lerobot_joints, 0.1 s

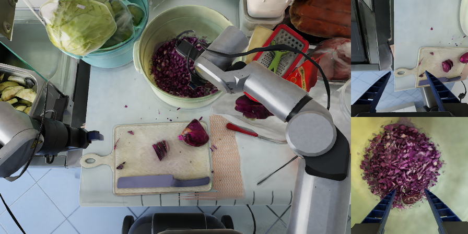R joints -102 -38 95 -60 80 -61 85, 552 -96 58, 28 7 -96, 74 -65 17, 77. L joints -47 92 -39 -118 -80 -75 -134, 323 267 87, 6 -23 -97, 9 -97 23, 97. Camera 199 -1 895, 24 -1 -97, -3 -100 0
{"right_j1.pos": -101.6, "right_j2.pos": -38.1, "right_j3.pos": 94.9, "right_j4.pos": -59.8, "right_j5.pos": 80.1, "right_j6.pos": -60.9, "right_j7.pos": 84.7, "right_grip.pos": 76, "left_j1.pos": -46.6, "left_j2.pos": 91.8, "left_j3.pos": -39.1, "left_j4.pos": -117.8, "left_j5.pos": -79.8, "left_j6.pos": -74.7, "left_j7.pos": -134.5, "left_grip.pos": 95}

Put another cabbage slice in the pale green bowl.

{"right_j1.pos": -101.8, "right_j2.pos": -38.3, "right_j3.pos": 94.8, "right_j4.pos": -59.9, "right_j5.pos": 80.0, "right_j6.pos": -61.1, "right_j7.pos": 84.7, "right_grip.pos": 76, "left_j1.pos": -46.6, "left_j2.pos": 91.8, "left_j3.pos": -39.1, "left_j4.pos": -117.8, "left_j5.pos": -79.8, "left_j6.pos": -74.7, "left_j7.pos": -134.5, "left_grip.pos": 96}
